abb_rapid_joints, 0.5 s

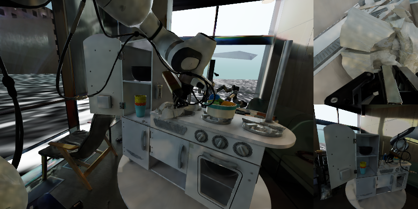R joints 4 4 -21 -112 35 122 8, 622 -77 488, 30 40 -87, 60 63 49, 10. Camera 20 -301 660, 85 47 -24, 49 -87 3
MoveAbsJ [4.4,4.1,-20.9,-111.7,34.6,122.4,7.7], vmax, fine, tool0;
g_MoveTo 10.5;

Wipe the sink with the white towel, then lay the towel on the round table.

MoveAbsJ [1.5,4.4,-23.1,-108.5,34.3,120.0,4.6], vmax, fine, tool0;
g_MoveTo 0.0;
